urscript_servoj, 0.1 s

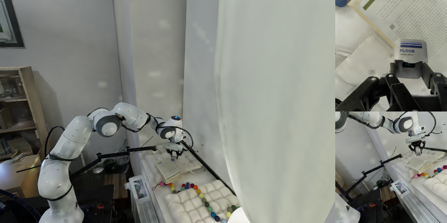R joints 19 36 2 -89 6 129 -43, 665 272 158, 2 12 -99, -86 51 5, 40. Camera 392 -695 896, 21 92 -34, 98 -22 0
servoj([0.3373, 0.6310, 0.0294, -1.5605, 0.1069, 2.2565, -0.7504])
rq_move(136)

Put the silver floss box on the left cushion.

servoj([0.4177, 0.7201, -0.0065, -1.4026, 0.0732, 2.2370, -0.5673])
rq_move(254)
